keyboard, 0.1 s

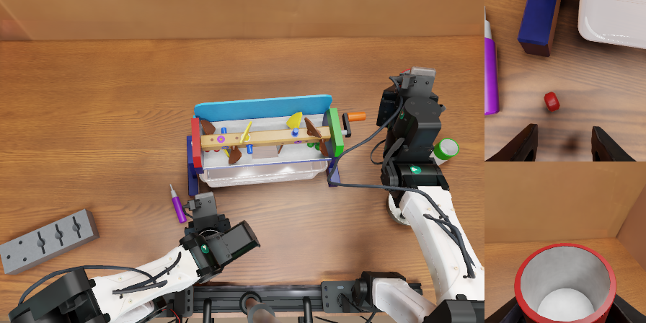R 353 638 387, 36 29 89, 92 -26 -29, 51. L -77 865 153, -11 81 58, 98 -2 22, 37. Camera 917, 1 94 33, 100 -1 0

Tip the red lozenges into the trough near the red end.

R> d13 f20 w4 i1 e2 j1 x11 L> x1
